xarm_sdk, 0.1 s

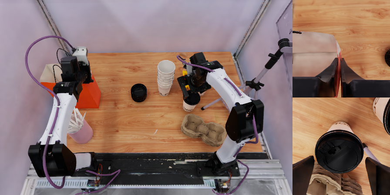R 348 -203 140, 30 11 -95, 35 -94 0, 85. L 390 312 259, 87 -2 -49, -2 -100 -1, 4. Camera -166 22 945, 52 2 -85, 0 -100 -2
right.set_servo_cartesian([347.8, -202.9, 139.7, 180.0, -18.8, 20.2])
right.set_gripper_position(846)
left.set_servo_cartesian([389.5, 311.7, 259.0, -178.5, -60.6, -2.7])
left.set_gripper_position(35)

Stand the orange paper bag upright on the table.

right.set_servo_cartesian([329.0, -207.2, 177.5, 180.9, -20.4, 24.7])
right.set_gripper_position(848)
left.set_servo_cartesian([389.1, 310.7, 264.0, -179.5, -60.1, -1.5])
left.set_gripper_position(0)
